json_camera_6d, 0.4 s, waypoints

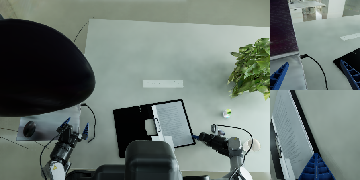R 380 303 1363, -60 -8 80, 65 54 54, 0. L -309 174 1144, 24 -73 64, 97 25 -8, 101. Camera 1364, 2 -44 -90
{"right": {"position": [0.380, 0.303, 1.363], "rotation": [0.472, -0.839, 0.270, 0.646, 0.538, 0.542], "gripper": 0.000}, "left": {"position": [-0.309, 0.174, 1.144], "rotation": [0.095, -0.637, -0.765, 0.966, 0.245, -0.085], "gripper": 0.101}}

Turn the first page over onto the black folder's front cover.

{"right": {"position": [0.355, 0.290, 1.323], "rotation": [0.470, -0.839, 0.274, 0.646, 0.538, 0.541], "gripper": 0.000}, "left": {"position": [-0.309, 0.174, 1.144], "rotation": [0.095, -0.637, -0.765, 0.966, 0.245, -0.085], "gripper": 0.101}}
